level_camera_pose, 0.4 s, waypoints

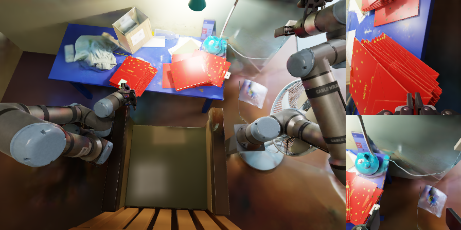R 492 676 591, -3 87 49, 100 0 5, 88. L -245 1004 475, 20 75 63, 8 63 -77, 7. Camera 1108, 0 95 31, 100 0 0
R623669398497587549600500505088 L439751369520575563508563423007

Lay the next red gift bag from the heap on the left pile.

L440756367520579558507558419026
